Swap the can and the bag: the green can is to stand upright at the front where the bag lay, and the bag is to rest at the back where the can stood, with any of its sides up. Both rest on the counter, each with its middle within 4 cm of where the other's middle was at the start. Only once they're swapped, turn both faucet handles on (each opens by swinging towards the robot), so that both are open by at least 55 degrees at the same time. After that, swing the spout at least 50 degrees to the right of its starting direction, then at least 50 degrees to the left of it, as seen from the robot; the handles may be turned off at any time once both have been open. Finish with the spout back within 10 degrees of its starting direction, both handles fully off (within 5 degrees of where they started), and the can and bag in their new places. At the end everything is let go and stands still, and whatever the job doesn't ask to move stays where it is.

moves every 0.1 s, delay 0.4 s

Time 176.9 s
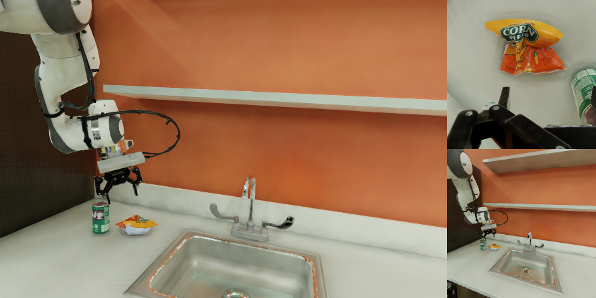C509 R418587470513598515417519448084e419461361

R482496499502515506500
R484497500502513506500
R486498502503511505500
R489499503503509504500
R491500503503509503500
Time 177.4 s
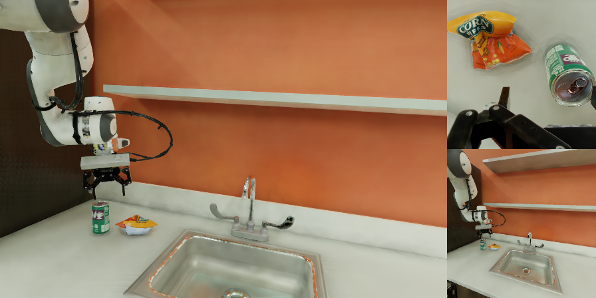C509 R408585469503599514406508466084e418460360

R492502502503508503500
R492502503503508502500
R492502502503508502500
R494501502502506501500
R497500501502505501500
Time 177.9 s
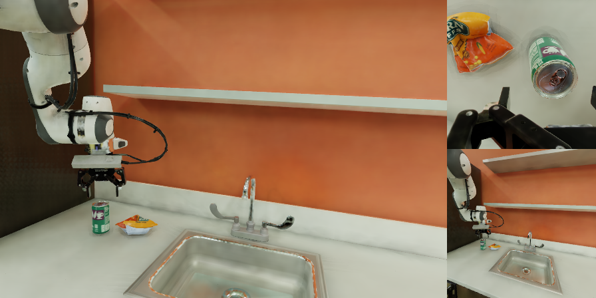C509 R402585470498599514403502475084e418460360

R499499501502503500500
R501499502502503500500
R501499502502503500500
R501499502502503499500
R501499501502502499500
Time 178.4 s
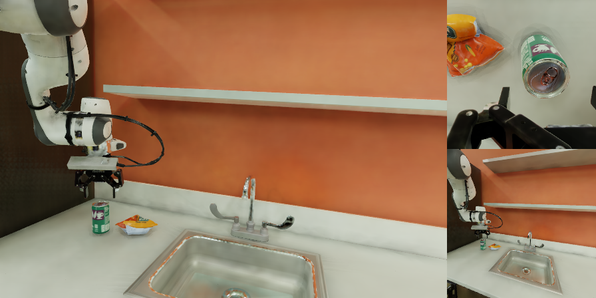C509 R400586470496599515402499480084e417461360

hold
R502500499
R503500498
R503499498
R502499499
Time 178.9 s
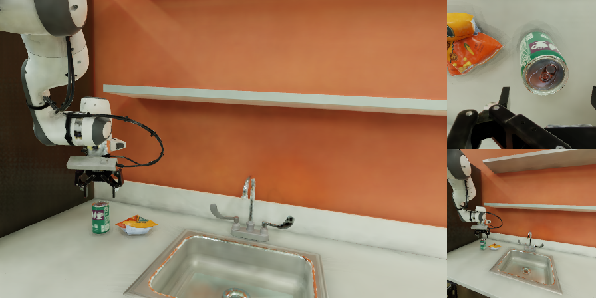C509 R399586471496599516402499482084e417461360

R502498499
R501498499
R501498499
R501498499
R501498499
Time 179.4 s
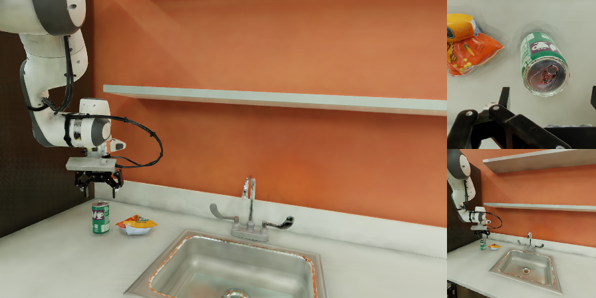C509 R400587471497599517401500483084e417461360

R501498499
R501499499
R500499499
hold
hold
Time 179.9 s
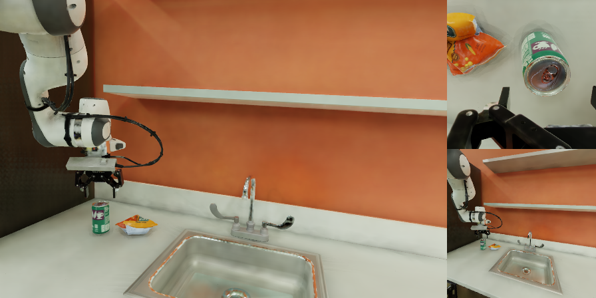C509 R400586471497599517402500483084e417461360

R500509498
R501518497
R500527501
R499534506
R499534509
R499531510
R498526511
R498521513
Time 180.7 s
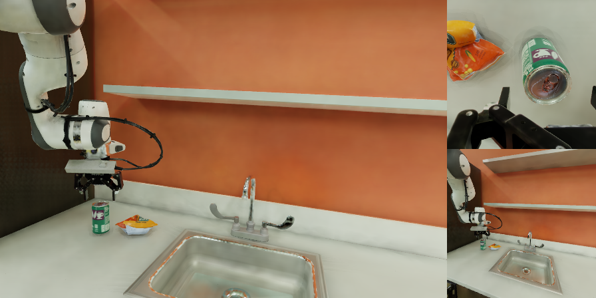C509 R400589469498599516402500483084e417461361

R498515513501500501460
R498511513501500501460
R498508512501500500460
R498507512501500500460
R498506511501500500460
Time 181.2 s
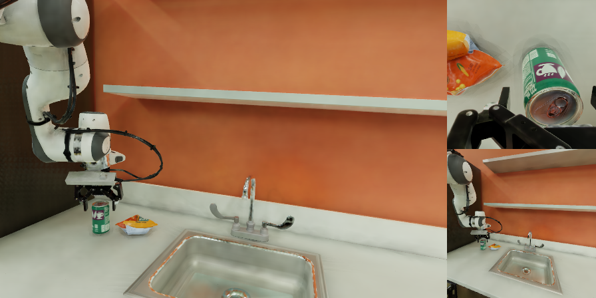C509 R400597468497599516402500482082e417465364

R498507510501500500460
R499506507500500500460
R499506504500500500460
R500506502
R500506501
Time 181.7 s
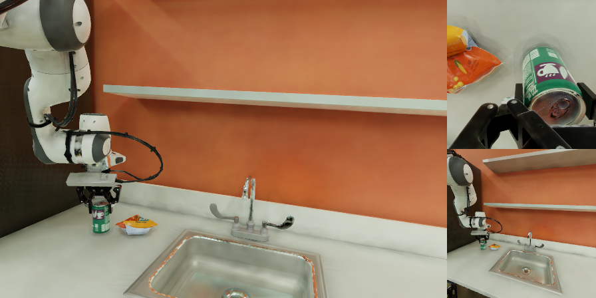C509 R400598470497599517402500482058e416467365

R500506500
R500506500
R501494495
R502482490
R511479478499502500490
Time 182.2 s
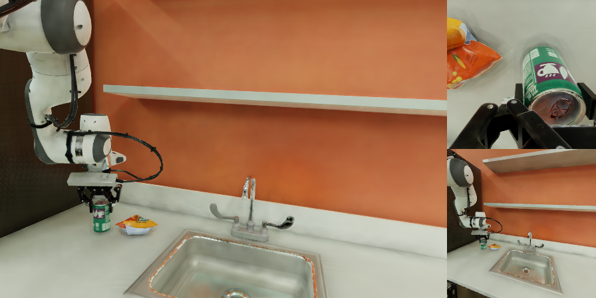C509 R400598471497598517402500482058e416467365

R520475466499503500490
R520475465499503500490
R525475459500504501490
R527478455501504501490
R530480450501505501490
R530482449501505501490
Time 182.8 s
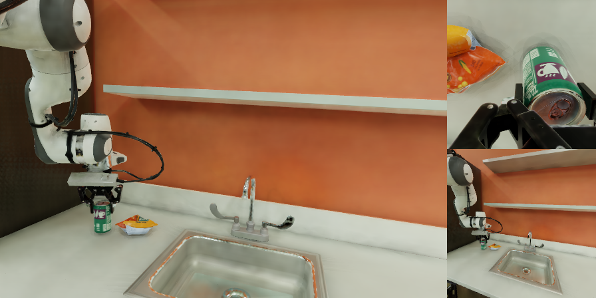C509 R402598469498599517401501484058e417466364

R527482451501505502490
R522482457501504502490
R517482464501503502490
R510487472501502502490
R505492479
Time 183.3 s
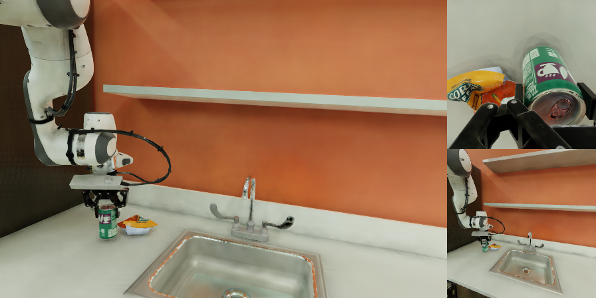C509 R412597457500599516401502489058e420459358

R502495485
R501496488
R501496492
R501498494
R500500496
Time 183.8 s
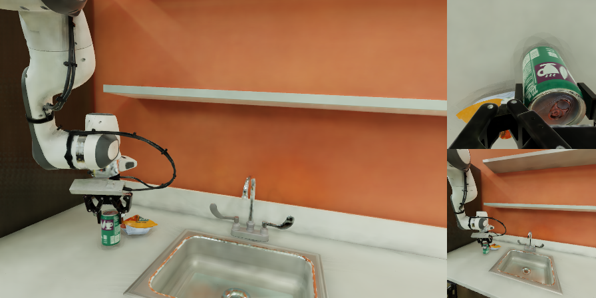C509 R417597448500599516400501492058e422455354

R500502496
R500502496
R500502495
R500502495
R500502495
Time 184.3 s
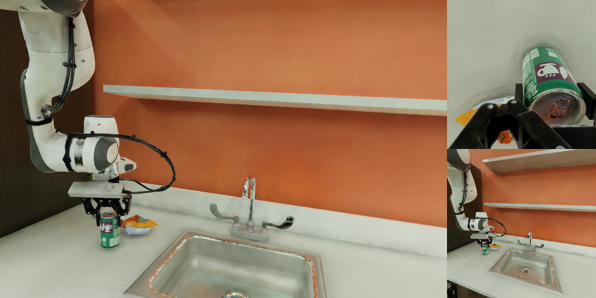C509 R417598447500599517400501492058e422455354

R500502494
R500502494
R500502494
R500502494
R500501497500500501526
R500500500500500500526
R500485500500500500526
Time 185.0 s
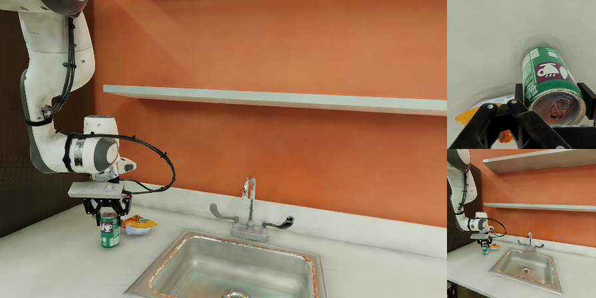C509 R417598447500598517400501492058e422455354

R500470501500500500519
R506453504501502500511
R512441502501503501500
R526448503502509502500
R536460504503515504500
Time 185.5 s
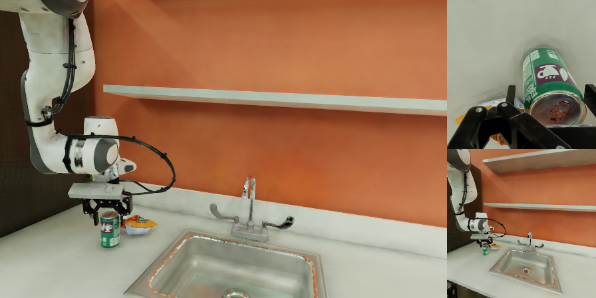C509 R417598448500598517400501492077e422454354

R534475501503514504500
R536486501503516504495
R537490504504518505495
R530490506505516505500
R533491509506517505500
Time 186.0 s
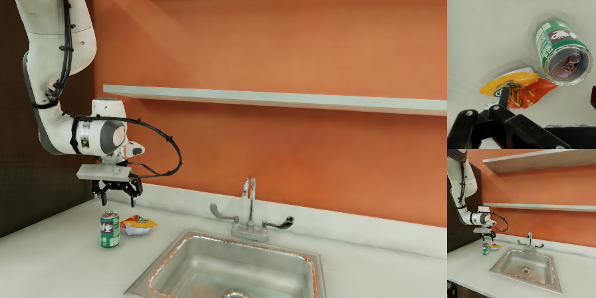C509 R425585453501598522400501500083e423450348

R536492511507518505500
R531493511506516504500
R534494513506516504495
R537493515506518505495
R532494514506516505500
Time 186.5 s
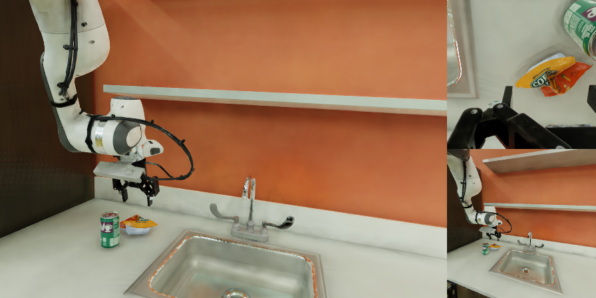C509 R439582455502596527402496520078e427450348

R536494515506517505500
R538494517507518505500
R532494515506516504500
R535495516506517505500
R537495517507518505500
